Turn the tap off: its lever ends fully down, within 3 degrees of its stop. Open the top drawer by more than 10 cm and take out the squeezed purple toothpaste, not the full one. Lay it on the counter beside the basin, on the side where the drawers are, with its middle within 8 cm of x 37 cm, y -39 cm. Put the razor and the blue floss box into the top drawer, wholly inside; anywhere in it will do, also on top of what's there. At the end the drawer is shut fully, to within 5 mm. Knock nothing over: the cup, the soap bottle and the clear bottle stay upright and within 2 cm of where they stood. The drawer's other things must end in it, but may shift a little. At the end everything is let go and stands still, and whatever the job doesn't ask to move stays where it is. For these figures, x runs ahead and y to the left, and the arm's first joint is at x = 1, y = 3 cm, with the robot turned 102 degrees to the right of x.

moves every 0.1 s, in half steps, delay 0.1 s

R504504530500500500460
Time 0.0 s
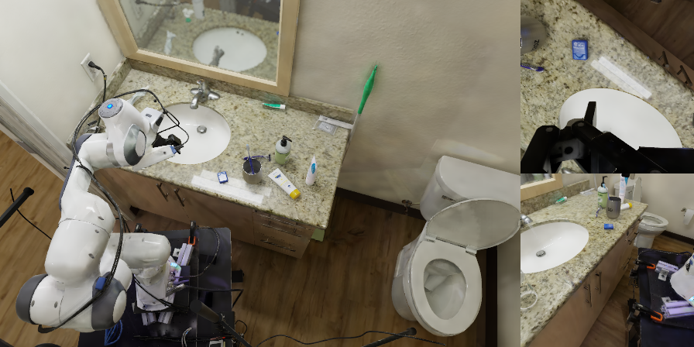C563 R416760400518598511406520471089e396693273

R508508557500500500460
R515512608501506504460
R522514650503512507460
R527518682503520513460
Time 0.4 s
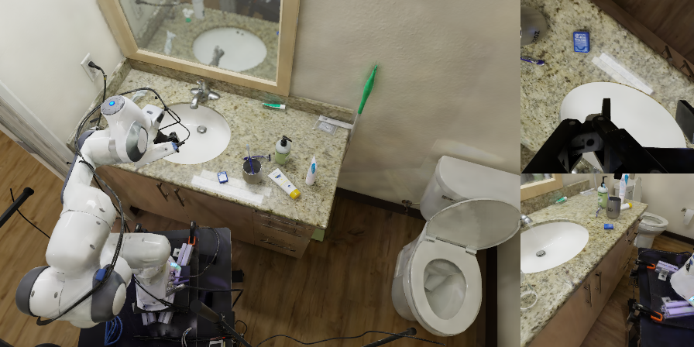C563 R416762407518598513406521472059e396690279

R529522699504526517460
R529526707504532519460
R530524712505536522467
R530522712507538522477
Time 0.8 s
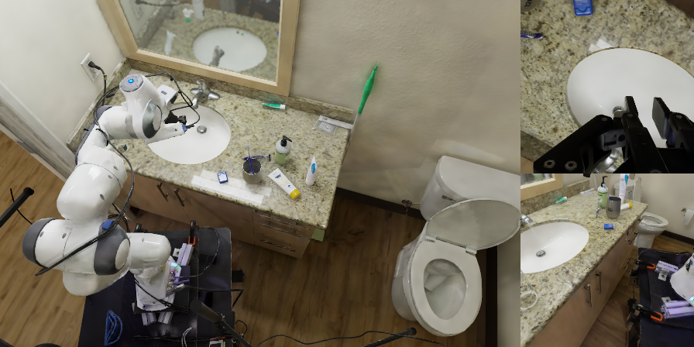C563 R420765432511598515402514483017e397682303

R532520714509538523488
R532520712509540523500
R532518712511540525500
R530522714511540523500
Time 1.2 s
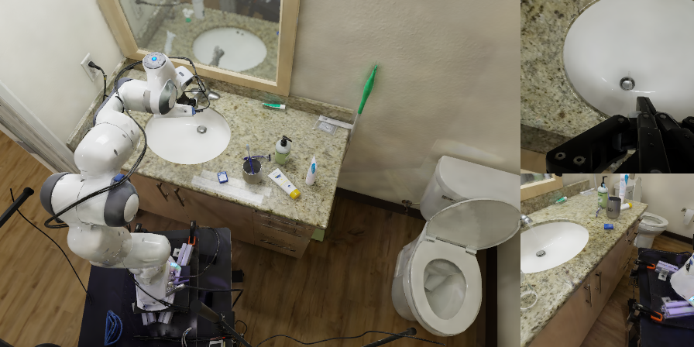C563 R423769459502598518400502502000e399682331

R532524714511540523500
R530534712510538521500
R533544710510536519500
R529552699509530516500
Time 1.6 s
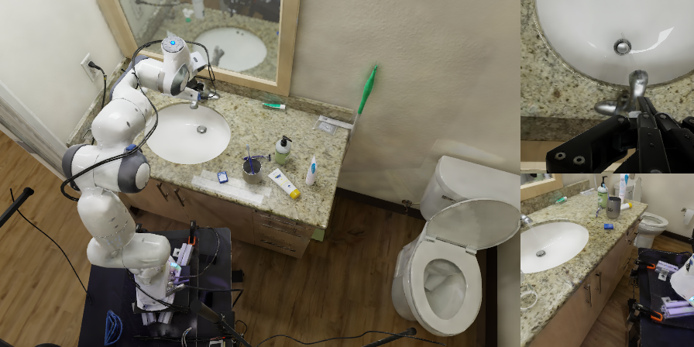C563 R426773487495597524403489520000e400691355

R526558688507526516500
R519554660505520513500
R515548635504514511500
R509540598502510509500
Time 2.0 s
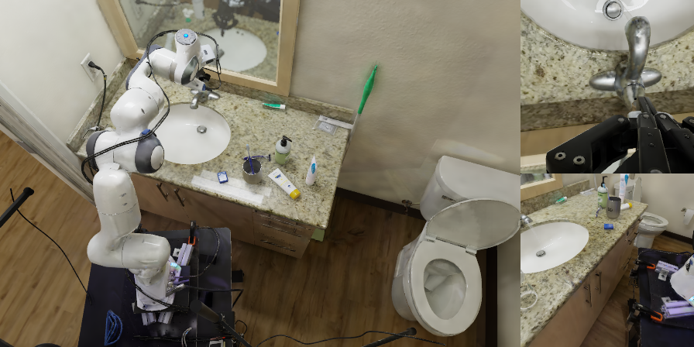C563 R429782510492595529407483532000e402705375

R505534571501506506500
R497534540501504506500
R489534520
R484530498
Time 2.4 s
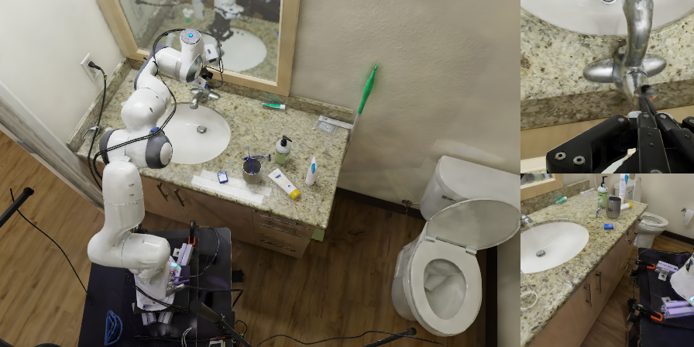C563 R429790519491595529408481534000e404716383

R483524486
R477528472
R472534459
R468534452
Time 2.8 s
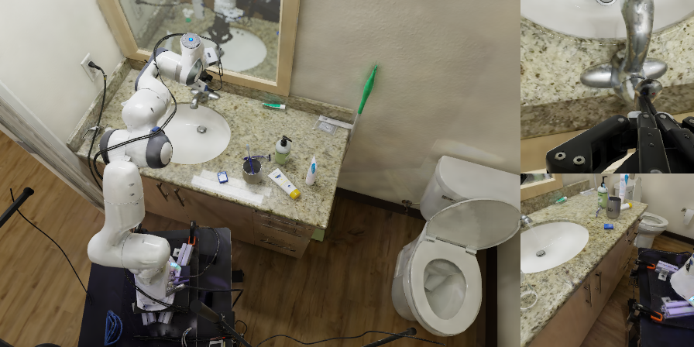C563 R428794519491595530408480534000e404716383

R467532447
R473518455
R481508465
R484502472
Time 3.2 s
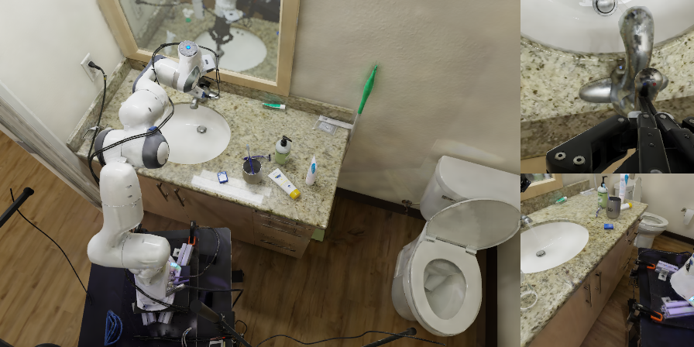C563 R426799515491595530408480535000e402713381

R485502476
R486504480
R487504483
R489504485
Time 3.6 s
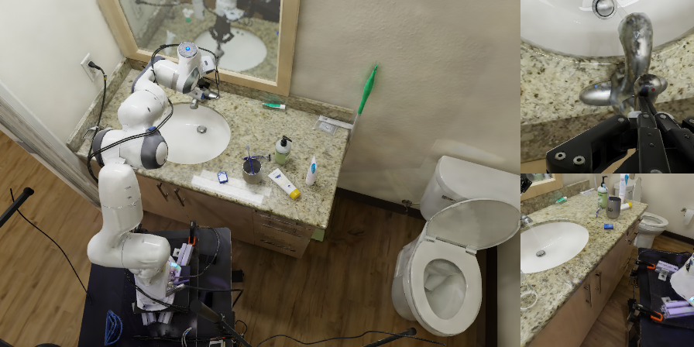C563 R425799514491595530409480535000e402711380

R490504488
R494504492
R497504497
R498504500
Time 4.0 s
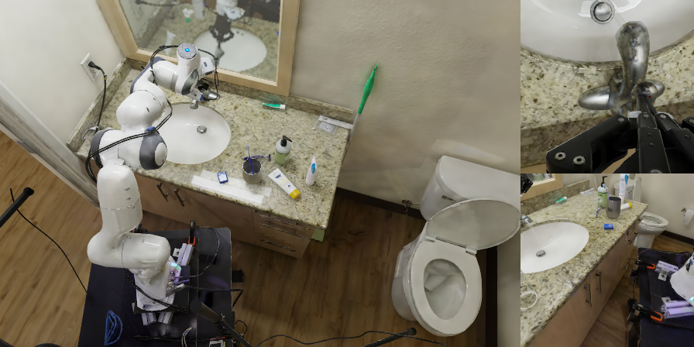C563 R424798512490595530409479535000e402710379

R500504502
R500504502
R500504502
R500504502
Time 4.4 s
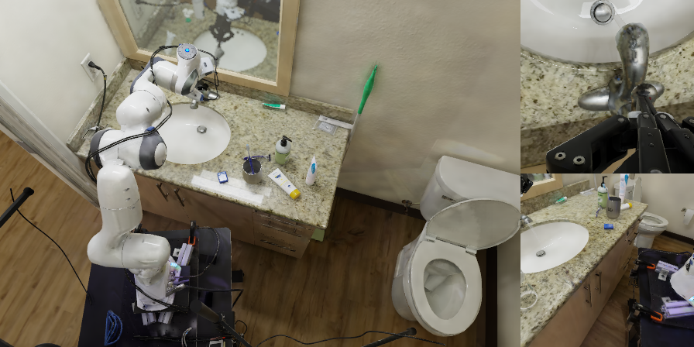C563 R424798511490595530409479535000e402709379

R500504502
R500504502
R500504502
R500504502
R501486496500500500532
R503466488500500500532
R514444466500502500528
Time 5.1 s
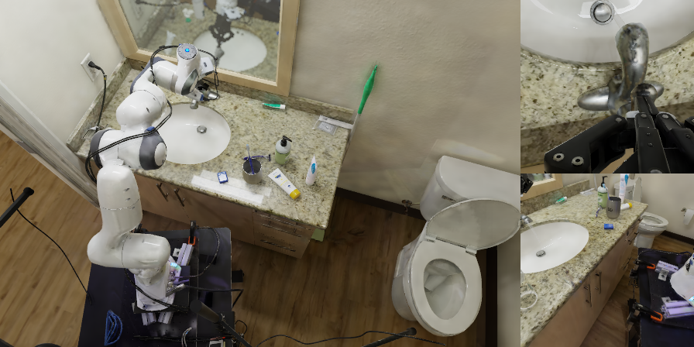C563 R424798511489595530409479535008e402709378

R522422446503504503519
R545416399507510506509
R566418359510514508500
R582442328514518509500
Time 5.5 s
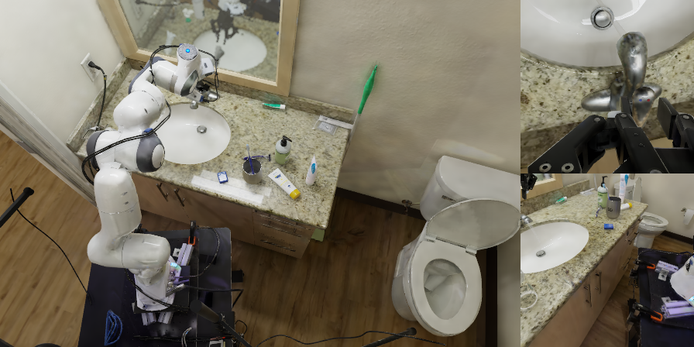C563 R425794505488594531410476536032e402704373

R582464307516520512500
R572486299518524512500
R562500297520526513500
R553508299524528513500
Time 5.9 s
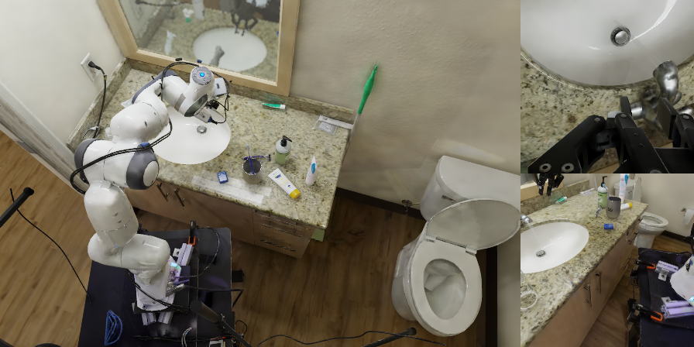C563 R437792482484591538416467544032e404691355

R550512302525528516500
R550516304525530516500
R551516310525530516500
R552516315527532516500
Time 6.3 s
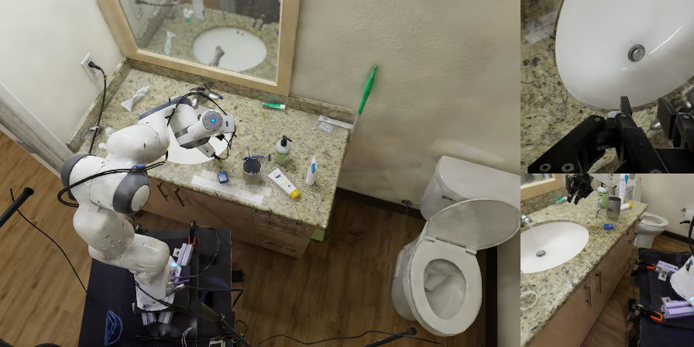C563 R444800454481585549428454551032e404684338

R552516321529532517500
R557516326529534517500
R560516333531534517500
R564514340533534520500
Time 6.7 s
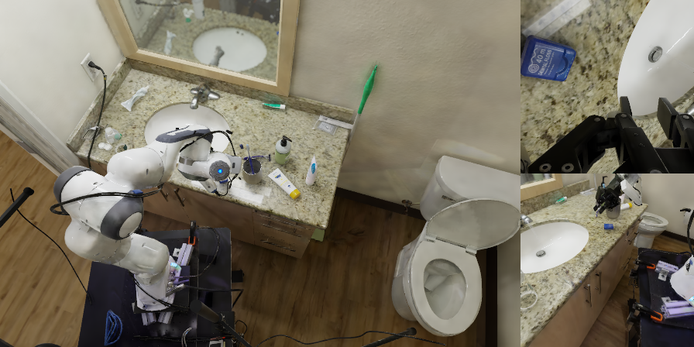C563 R451808426483577561442442557032e404681325

R569512345534534522500
R580512352534534522500
R590514356534534520500
R598514366533534518500
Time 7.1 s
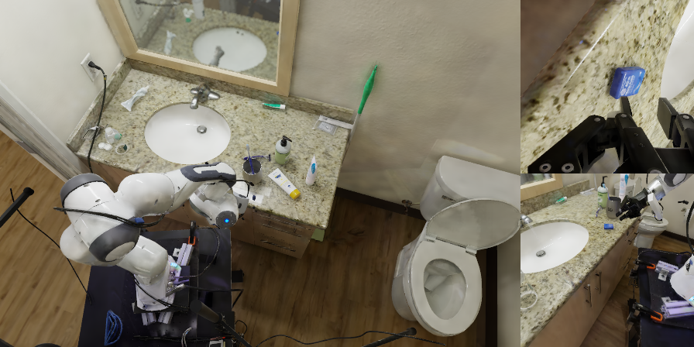C563 R460816400485567573461428558032e406681317

R607522372529532517500
R616532376525530518500
R624542376521526517500
R641556376517524516500
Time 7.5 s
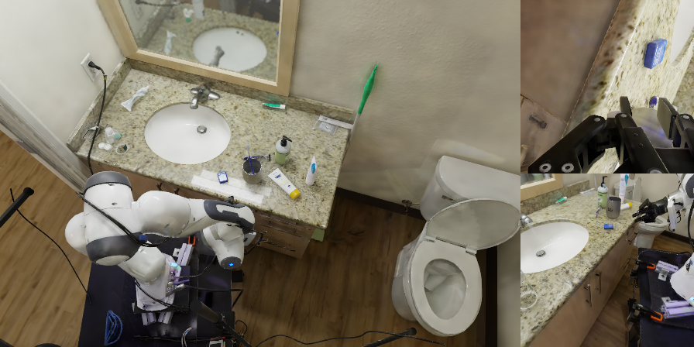C563 R470819381493552585479416550032e414683319

R654568372515524518500
R664584383513522517500
R670594392512520519500
R673608424512514519500
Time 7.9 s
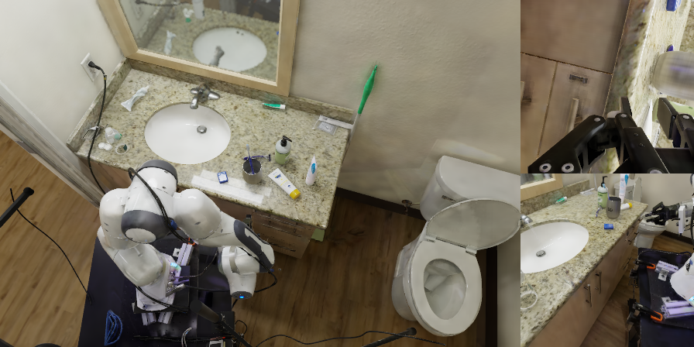C563 R490825364504543590493410543032e434693332

R673616453514512520500
R663616494514508521500
R651610522512506521500
R623590544511504517500
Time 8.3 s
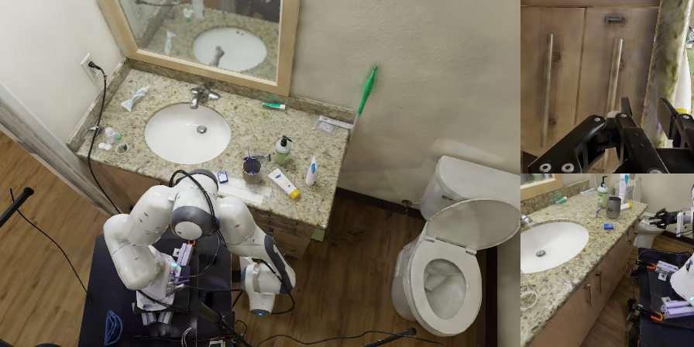C563 R512840356511537592503407537032e456713338

R601568553509502514500
R572542555508500512500
R554526551506500510500
R543516546503500507500
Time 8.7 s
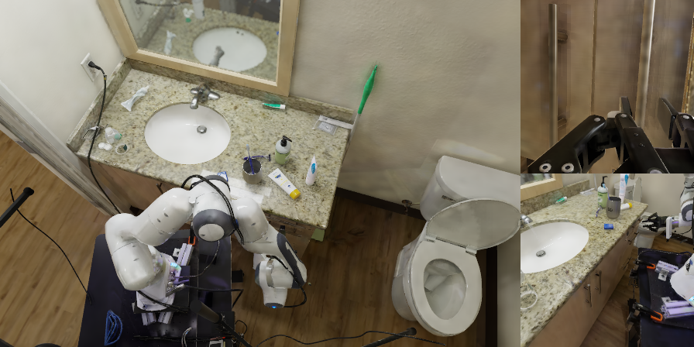C563 R522852365511534593508406534032e464726341

R537514545
R532510532
R529506519
R527502506
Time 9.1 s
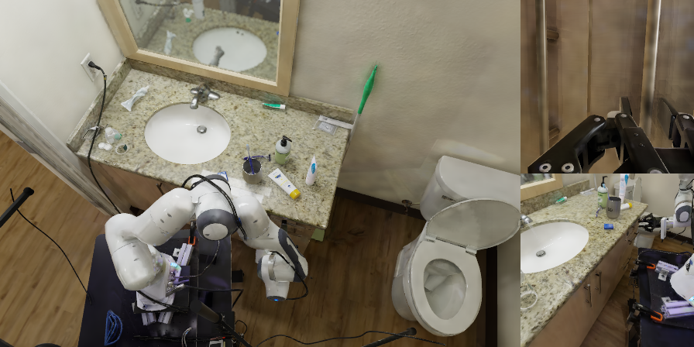C563 R524854371511533594508406532032e465729342

R527500500
R523498499
R515498499
R505500497
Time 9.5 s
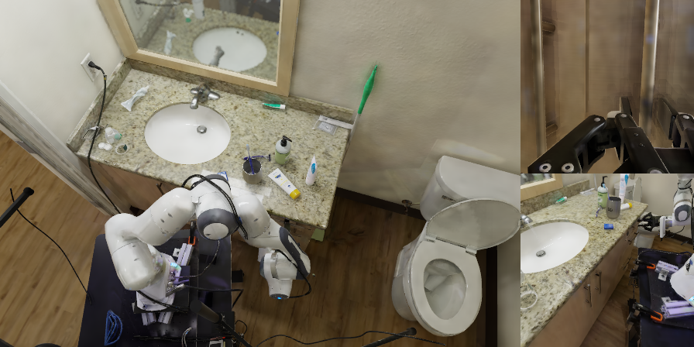C563 R527854372511534593510406533032e465729343

R499502496
R495502495
R495500495
R495498497
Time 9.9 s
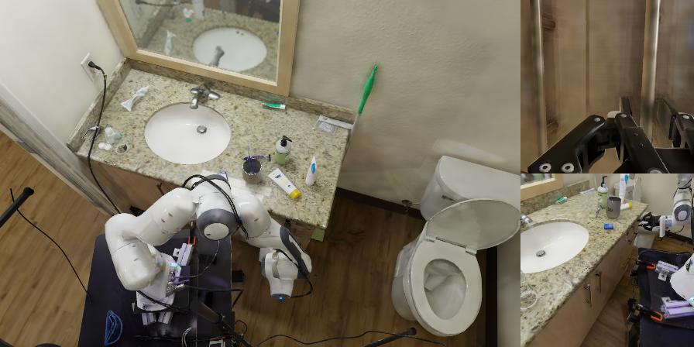C563 R528854372511534593511406533032e465730343

R496496499
R498496502
R500496502
R500496502
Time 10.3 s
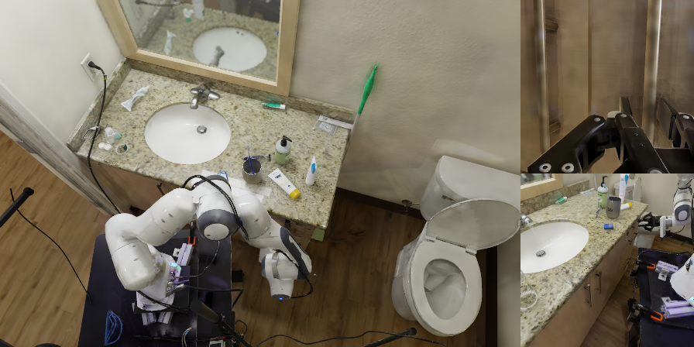C563 R528854372511534593511406533032e465730342

R500496502
R498496502
R498496502
R498496500502500500468
R498496500502500500468
R498496500502500500472
R498498500500500500482
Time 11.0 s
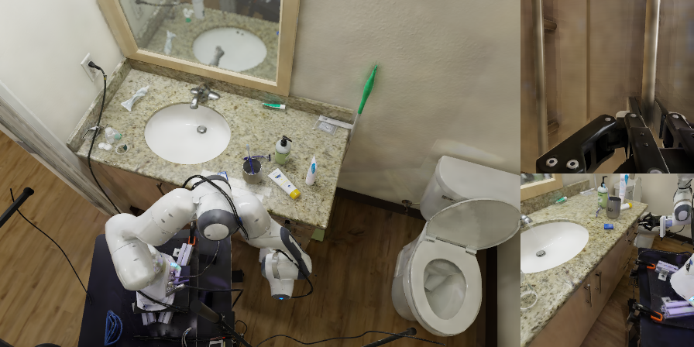C563 R528854372510534594510406533015e465730342

R497504495498500500488
R497504495498500500488
R489504469496500501488
R480504442491500502490
R467504400476500507490
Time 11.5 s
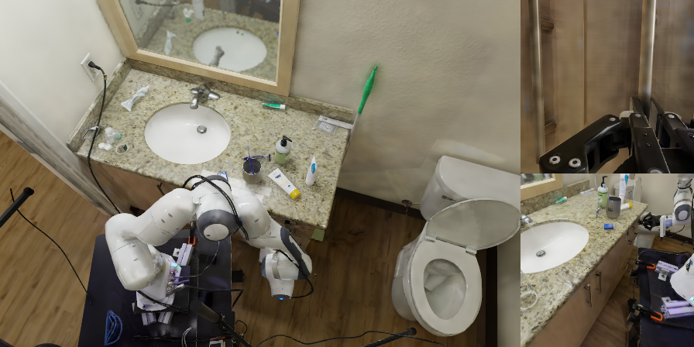C563 R528853371510534594510406533012e465729342

R458506368463502510490
R450508347454504514490
R450508341446506514490
R451510345444506514490
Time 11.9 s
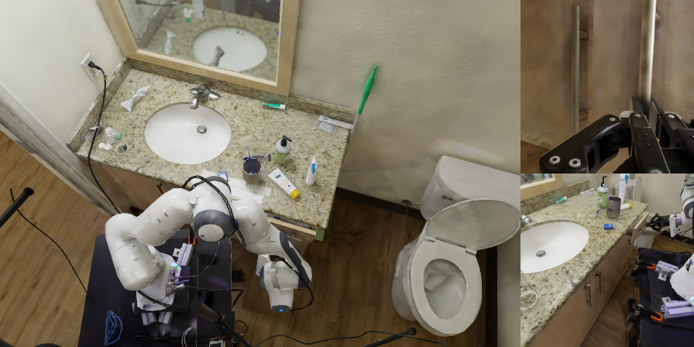C563 R523854355506546589514412545012e464725340

R452510350442506514490
R454510357444504514490
R454510358446504514490
R462510379452504512490
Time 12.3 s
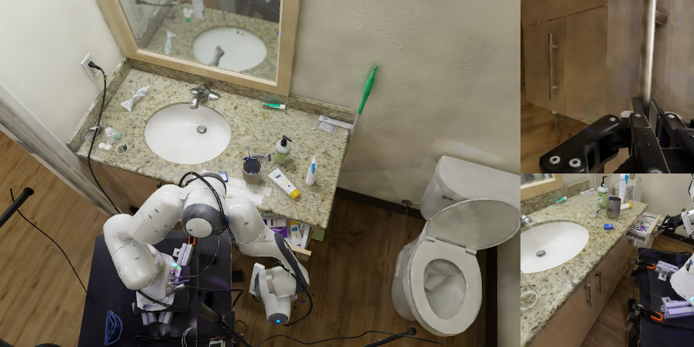C563 R516854334502567574520427565012e459718340

R467510398459504509490
R478510434472504506490
R486510462481502504490
R492510480487502501490
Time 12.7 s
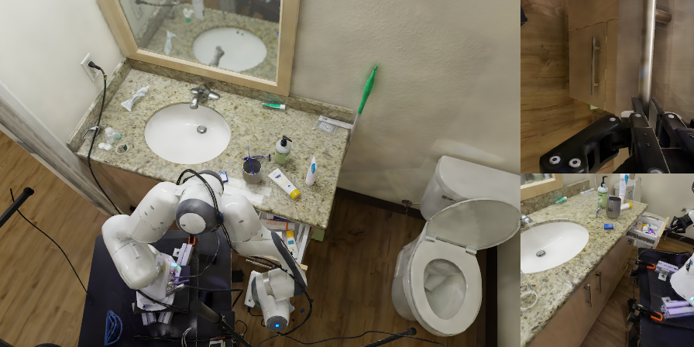C563 R512854321500577563523438575012e457716341

R495510487489502502490
R494510488489502502490
R494510488489502502490
R494510488490502500490
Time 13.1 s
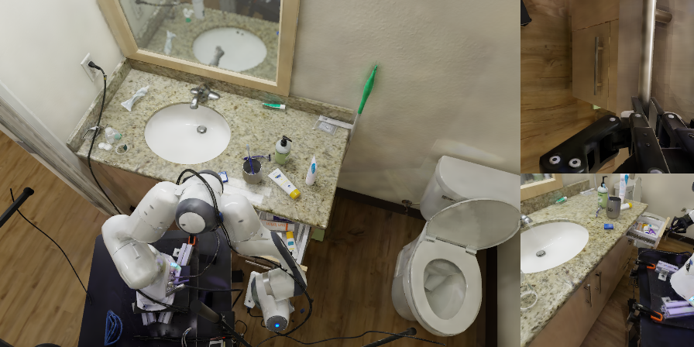C563 R512854320499578562523439576012e457715341

R494510488492502500490
R494510488492502500490
R494510488492502500490
R494510488494502501490
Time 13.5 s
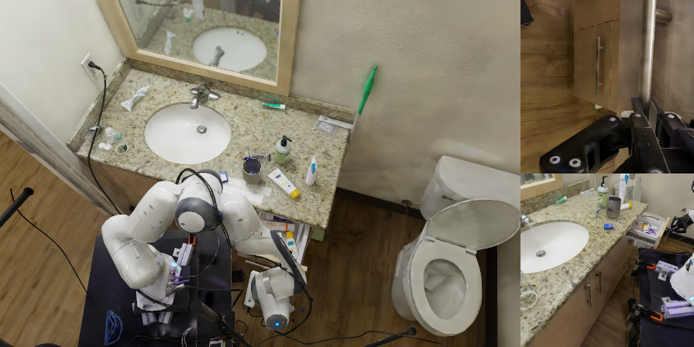C563 R512854320499579562523440577012e457715342

R494510488494502501490
R494510488494502501490
R494510488494502501521
R494510488494502501521
R494508488494502501520
R497504497498500500510
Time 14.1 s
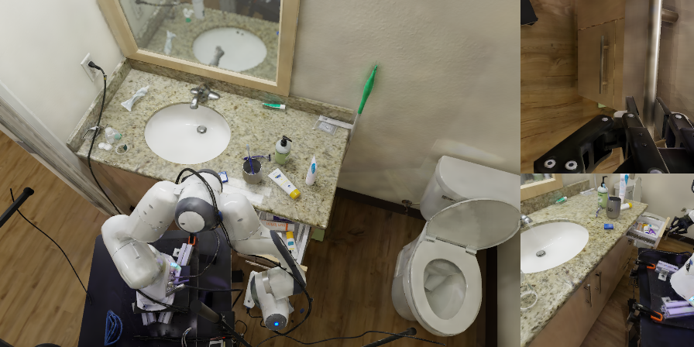C563 R511855318500580560524442578027e456715342

R501482494
R502466482
R501454478498498500500
R503444476496498499500
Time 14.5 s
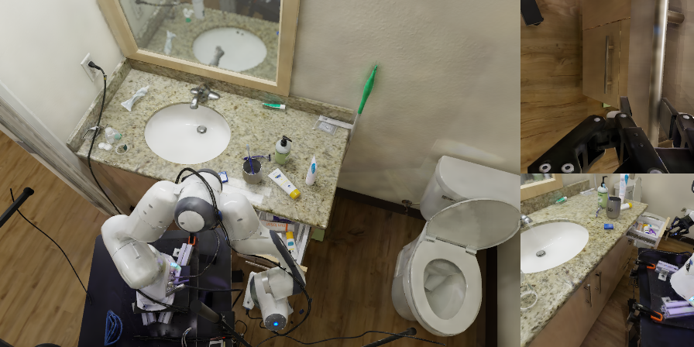C563 R511855317499581558524444579032e456715342

R505422487488496499500
R504404499480494500500
R509394535469488501500
R512390566461484501500
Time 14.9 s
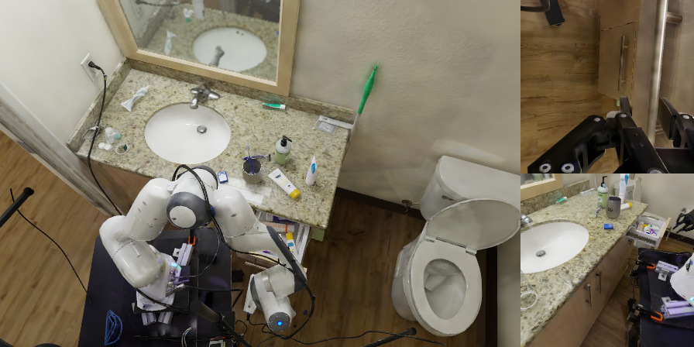C563 R511847310496587548522454586032e451710344

R513410599452480504500
R510430619446478504500
R507466625442476503500
R506494620439476505500
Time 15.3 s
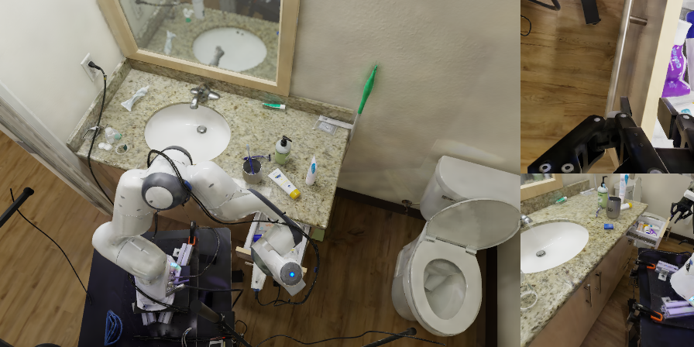C563 R514834322490597522513480597032e435703355

R504522601444480504500
R509538578448484505500
R514546554458488505500
R518548541468492505500
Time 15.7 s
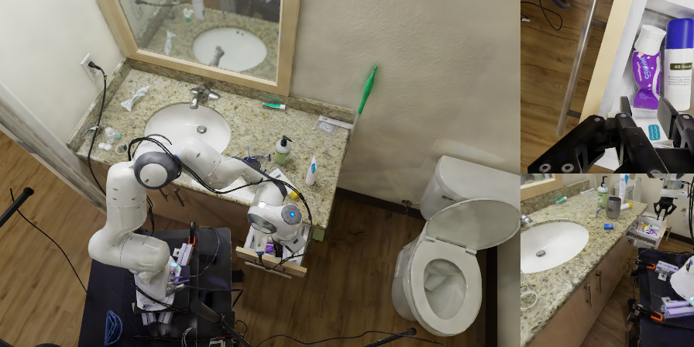C563 R513836340488599494502506600032e424707369

R518536522481496504500
R514520509491498504500
R511508505
R509500506
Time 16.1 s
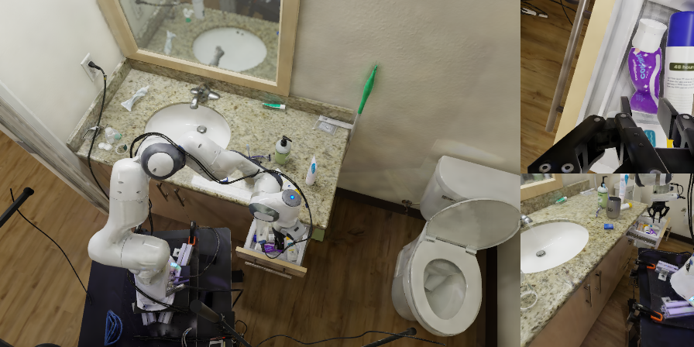C563 R515841343488598481498518598032e422715377

R506498510
R506498510
R502500509
R498502508
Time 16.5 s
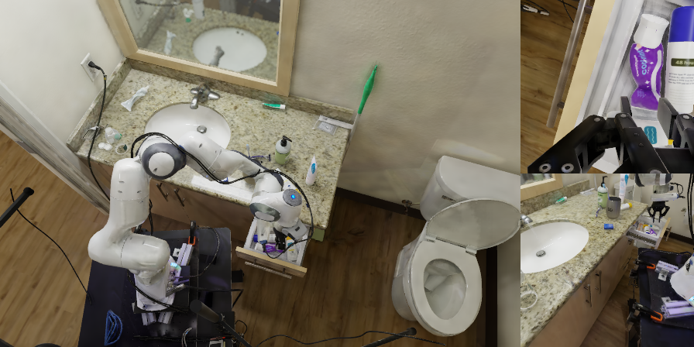C563 R516841343488598481498519598032e423715377

R496502507
R497502505
R497502503
R498502502
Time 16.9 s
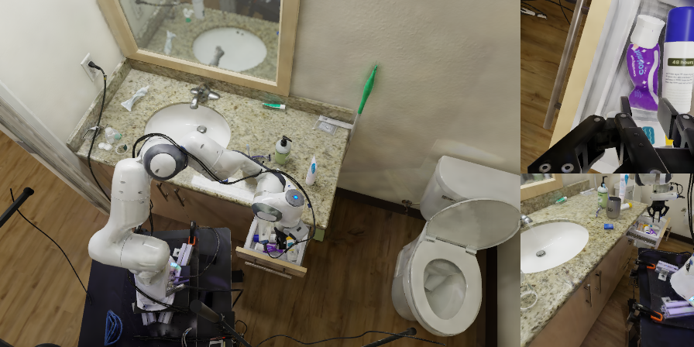C563 R516841344486597483498517598032e424715377

R498500502
hold
hold
R489514495500494500512
R479530493500488500512
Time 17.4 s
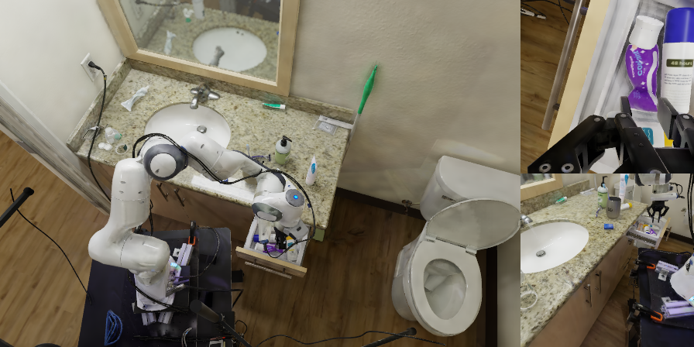C563 R516841344486597483498517598034e424715377

R476540490502486498509
R478544487502484498500
R486544489503486497500
R495544493503490495500
